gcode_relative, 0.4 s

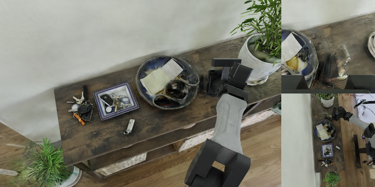R 459 -402 67, 73 -22 -65, -31 -95 -2, 22. Camera 152 3 757, 47 -16 -87, -32 -95 0

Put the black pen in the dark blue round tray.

G91 G1 X13.3 Y-5.1 Z-6.1 A0.0 B-0.1 C-0.1 S21.8
